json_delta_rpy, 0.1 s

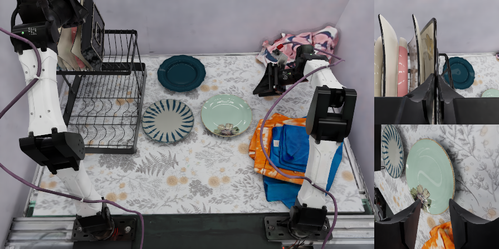R 476 -228 102, 26 78 -57, 28 -63 -73, 39. L 514 325 442, 94 -19 -27, -13 -96 23, 4. Camera -185 18 964, 52 2 -86, 0 -100 -2

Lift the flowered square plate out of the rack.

{"right": {"position": {"x": 2.1, "y": -2.2, "z": 5.6}, "rotation": {"roll": -0.1, "pitch": -0.2, "yaw": -0.1}}, "left": {"position": {"x": -3.4, "y": -0.7, "z": 5.4}, "rotation": {"roll": 0.1, "pitch": -0.6, "yaw": -0.2}, "grip": 0.00}}
